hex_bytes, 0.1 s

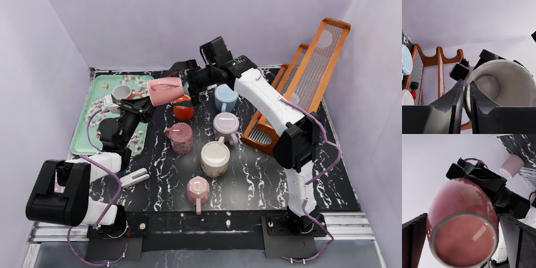R -98 566 496, -83 55 11, 33 63 -70, 88. L -162 602 497, 38 -19 90, -7 -98 -18, 8. Camera 852, -1 86 51, 100 1 0

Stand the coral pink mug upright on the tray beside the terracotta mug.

8158617207EA86C70100186F76588D8BD8568ACFFF
